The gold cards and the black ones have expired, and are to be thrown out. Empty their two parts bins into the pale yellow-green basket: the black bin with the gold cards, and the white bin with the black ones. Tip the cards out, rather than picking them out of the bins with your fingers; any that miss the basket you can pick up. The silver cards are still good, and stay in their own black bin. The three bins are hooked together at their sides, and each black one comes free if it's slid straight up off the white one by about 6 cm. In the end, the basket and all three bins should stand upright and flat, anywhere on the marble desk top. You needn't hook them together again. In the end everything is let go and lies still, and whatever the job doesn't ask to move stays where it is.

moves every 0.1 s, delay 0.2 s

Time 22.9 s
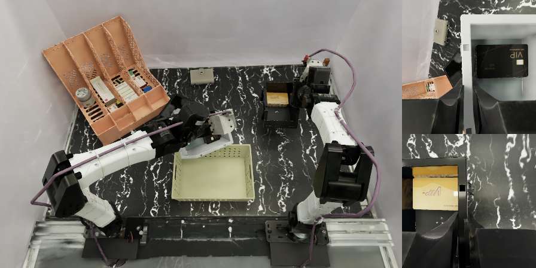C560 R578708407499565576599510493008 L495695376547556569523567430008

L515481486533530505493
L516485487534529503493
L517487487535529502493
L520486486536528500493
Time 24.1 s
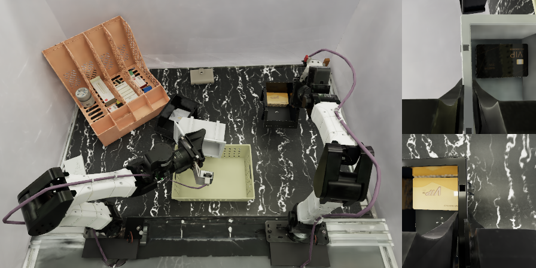C560 R578708407499565576599510493008 L498697365583515554484599497008

L510480477525518491493
L508477476526518490493
L506476476527517489493
L504472474527517490493
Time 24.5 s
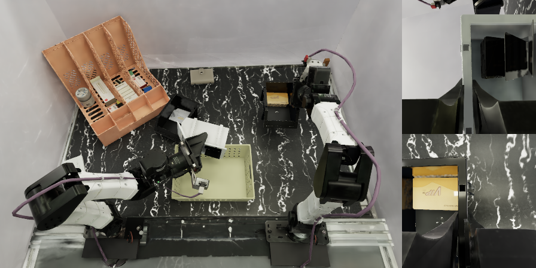C560 R578708407499565576599510493008 L500696361590501544490598518008

L502464473527516489493
L499459473526515490493
L499460473525514491493
L499466475522512494493
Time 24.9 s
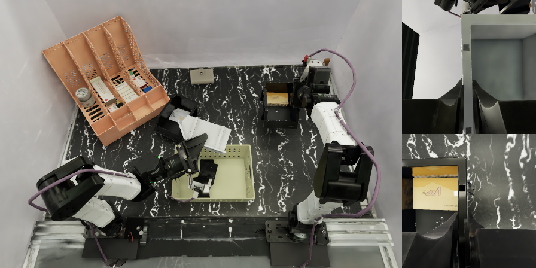C560 R578708407499565576599510493008 L499690357593486534501593536008

L499469476520510495493
L500476480516508497493
L501482484513507498493
L503491490508505499493
